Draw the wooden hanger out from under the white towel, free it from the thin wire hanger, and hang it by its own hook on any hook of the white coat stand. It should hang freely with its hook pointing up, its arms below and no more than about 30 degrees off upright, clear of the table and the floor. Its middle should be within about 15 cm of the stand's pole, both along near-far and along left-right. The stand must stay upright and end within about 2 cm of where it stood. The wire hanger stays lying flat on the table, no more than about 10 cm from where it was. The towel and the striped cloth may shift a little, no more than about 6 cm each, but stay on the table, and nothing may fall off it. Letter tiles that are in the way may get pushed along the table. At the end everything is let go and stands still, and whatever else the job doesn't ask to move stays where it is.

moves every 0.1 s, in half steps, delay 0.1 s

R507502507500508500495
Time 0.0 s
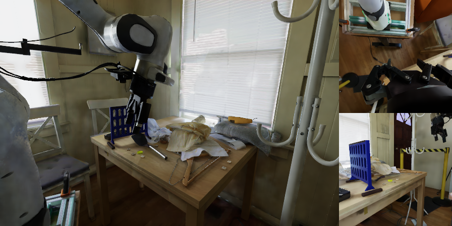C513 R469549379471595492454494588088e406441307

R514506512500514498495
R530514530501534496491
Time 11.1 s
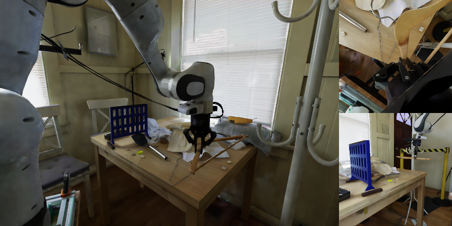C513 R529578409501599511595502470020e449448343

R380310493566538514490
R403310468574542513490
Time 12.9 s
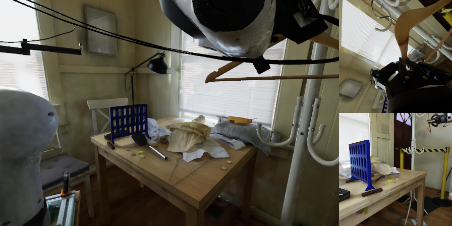C513 R560486373551503586544585471020e427453271

R523488507508504497490
R511496511
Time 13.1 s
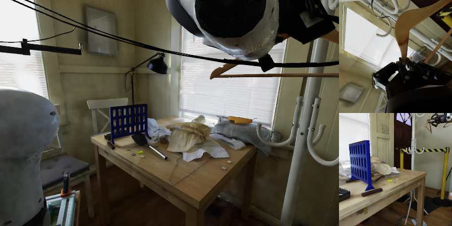C513 R563484372554500584543586473020e429453272

R507498511
R506498511
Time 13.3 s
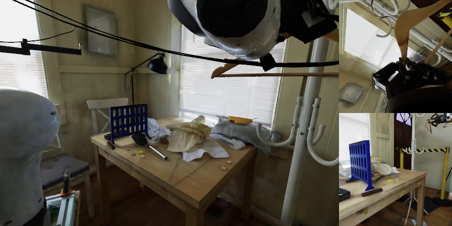C513 R563484372554500584543586472020e429453272

R506498511
R503500510
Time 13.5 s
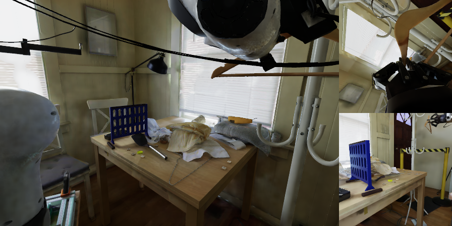C513 R564484372554499584544586473020e429452272

R503500506
hold
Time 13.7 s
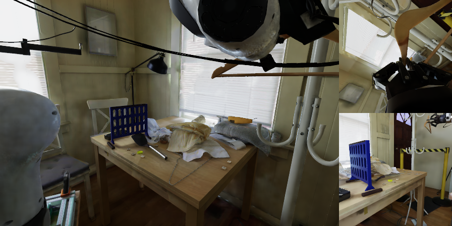C513 R564484373554499584544586473020e430452272

hold
hold
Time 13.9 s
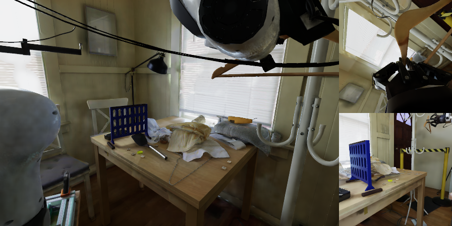C513 R564484373554498584544586473020e431452272

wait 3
R507500509
R514498516
R537498538
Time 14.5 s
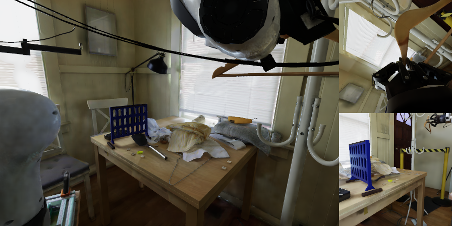C513 R564483374554498584545586474020e431452272

R556496555
R574498571496502499490
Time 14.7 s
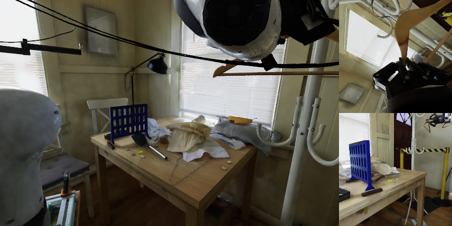C513 R566483376554497584545586475020e433452274

R583498582494502499490
R587498578492502499490
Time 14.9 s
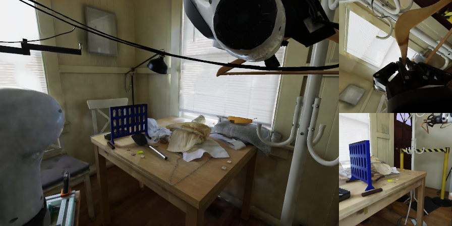C513 R571482380553496584545586476020e438450279

R588498569492504499490
R582502542492504499490
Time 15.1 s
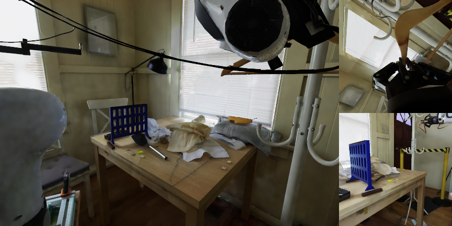C513 R576482386553496585546586475020e443447286

R575504519494504501490
R566506497e515480615
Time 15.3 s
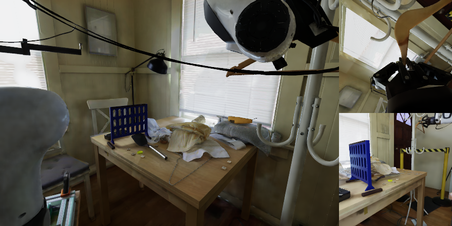C513 R582482390554496584547584474020e446446294

R561506486e514488593
R547506486497502506490
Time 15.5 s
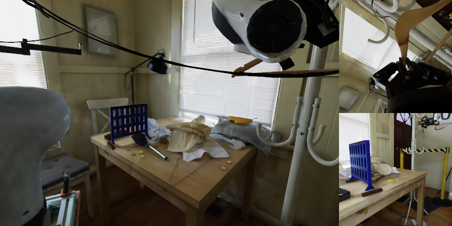C513 R586482390554496584548584473020e448444301

R533506492497500506490
R518504498499500506490
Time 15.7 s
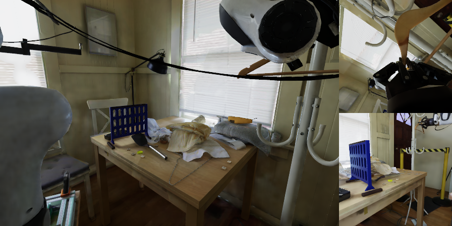C513 R590482388555497584548583472020e449444305

R508506499501498506490
R502508498501498508490
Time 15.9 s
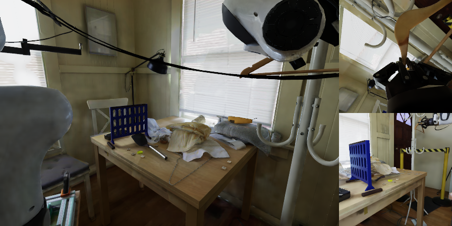C513 R592482388555497583548583472020e450444306

R500510498501498508490
R500508498501498508490
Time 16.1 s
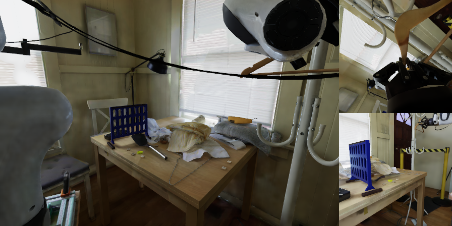C513 R592482388555497583548583472020e450444307

R498508498501498508490
R498508500499498506490
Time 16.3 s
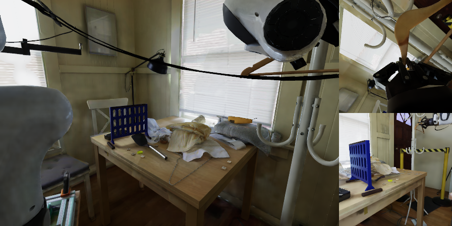C513 R592482388555497583547584472020e450444307

R498506500
R500506500
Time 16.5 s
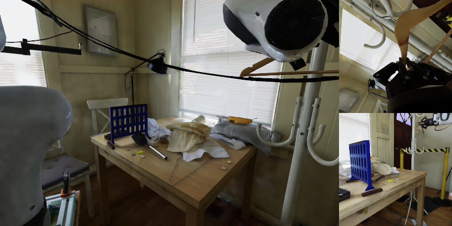C513 R592482388555498584546584472020e450444307

hold
hold
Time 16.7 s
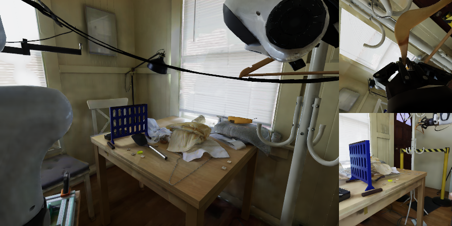C513 R592483388554498584546585472020e450444307

hold
hold
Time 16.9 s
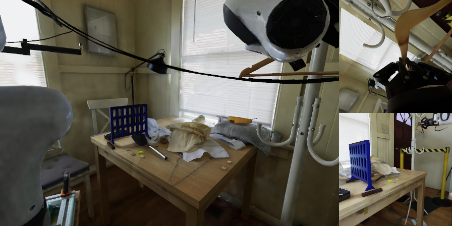C513 R592483388554498584546585472020e450444307

R502504498
R502508498
R503518494500498500490
R503528494
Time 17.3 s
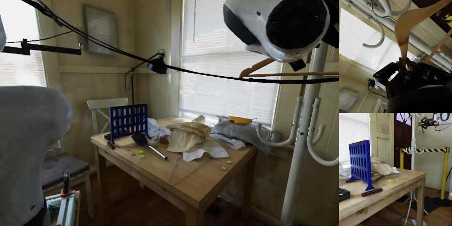C513 R592483388554499584545585472020e450444307

R503534492500496500490
R503538490500494500490
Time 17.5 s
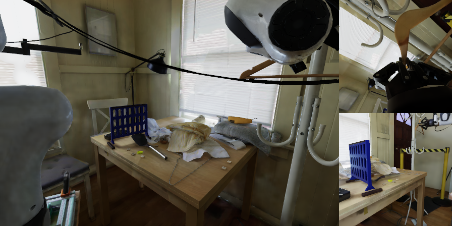C513 R592485387554500584545585472020e451445305

R503534492
R501526494
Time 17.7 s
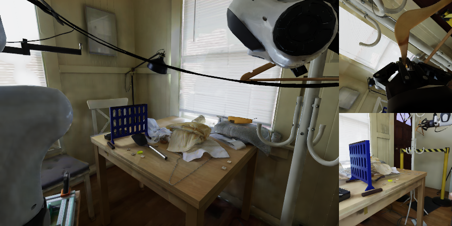C513 R592488387553501585545585472020e453446304

R502516498
R500508500
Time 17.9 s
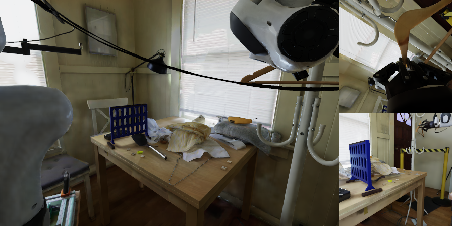C513 R593490386552500586544585473020e454446302

R498508502498500496530
R498508502498500496530
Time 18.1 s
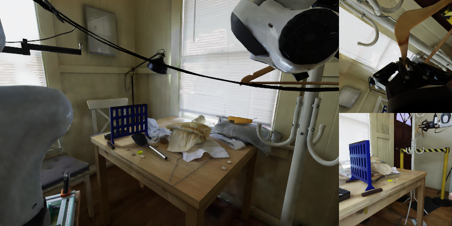C513 R593490386552500586544586473020e455447301

R498508498498500496530
R498506496498500496521
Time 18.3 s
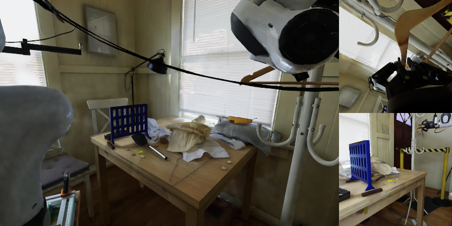C513 R593490386551500586545585473034e455447301

R489506481498500496511
R480506466
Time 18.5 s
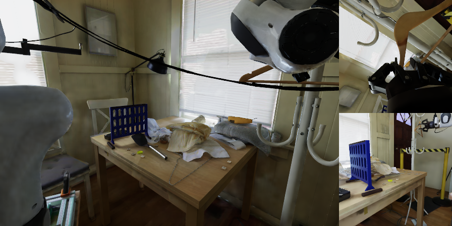C513 R593490386551500586545585473049e455447301

R462506440
R445506420e429470525
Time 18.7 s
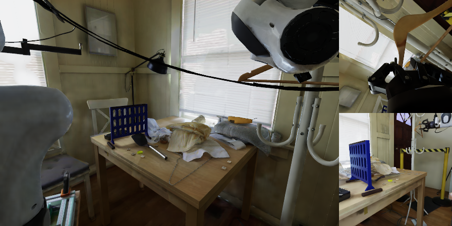C513 R592489384551499586545585474050e453446301

R438514409e423476496
R434524408
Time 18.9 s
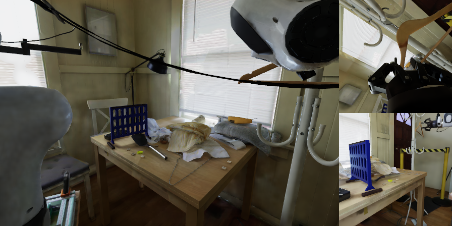C513 R589487378551498586547584474050e449445300

R440526427
R447518446
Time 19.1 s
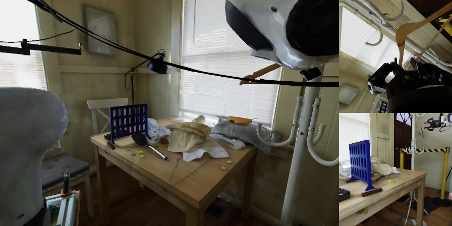C513 R586489371553500585547583471050e444444299

R458510473504496503500
R468508490504498503500
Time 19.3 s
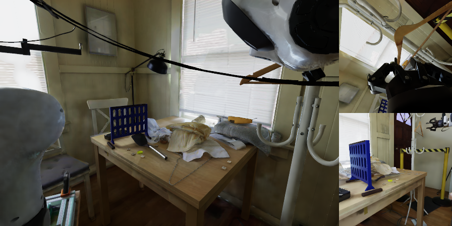C513 R584489366553501585547583470050e442444295

R476510501
R480512505
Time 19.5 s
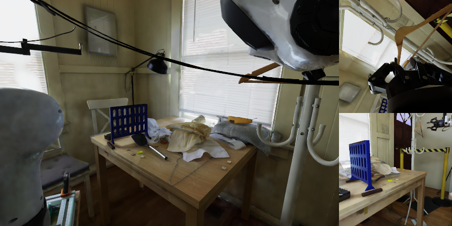C513 R583489365552499585547584472050e441444293

R484516504
R486516502
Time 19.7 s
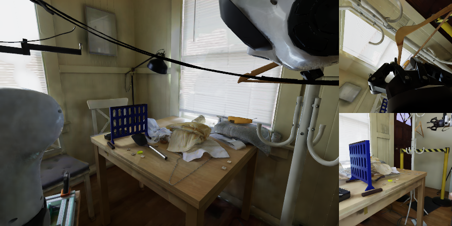C513 R582489366552499586547584472050e441445292

R488514500
R492510497
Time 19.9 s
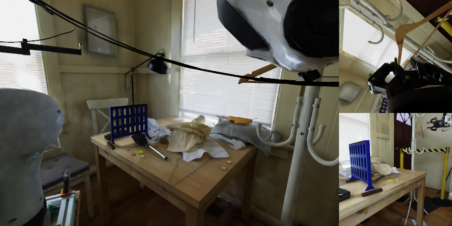C513 R581490366552500586547584472050e440444292

R496504497
hold
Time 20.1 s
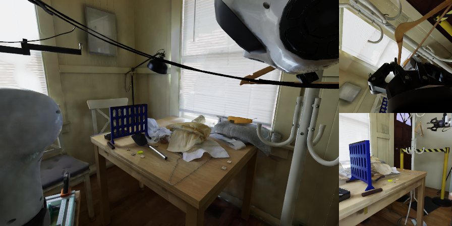C513 R580491366552500586546584472050e440444292

hold
hold
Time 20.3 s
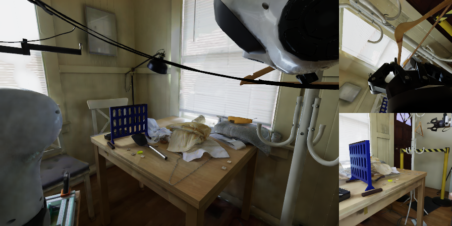C513 R580491366552500585546584472050e439444292

hold
hold
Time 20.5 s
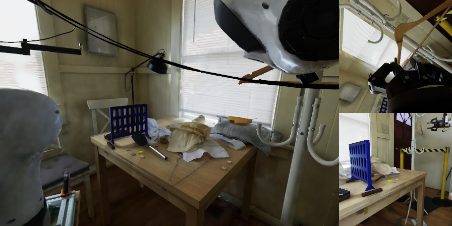C513 R580490365552500585546584472050e439444292

hold
hold
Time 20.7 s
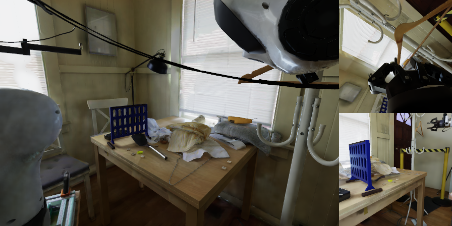C513 R580490365552500585546584472050e439444292

hold
hold
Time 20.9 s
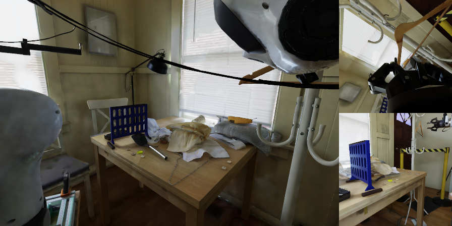C513 R580490365552500585546584472050e439444292

hold
hold
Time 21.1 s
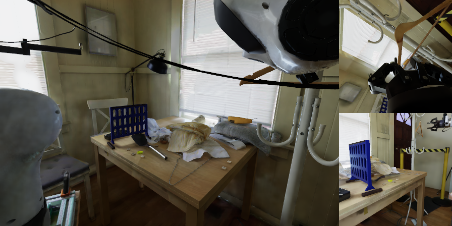C513 R580490365552500585546584472050e439444292

hold
hold
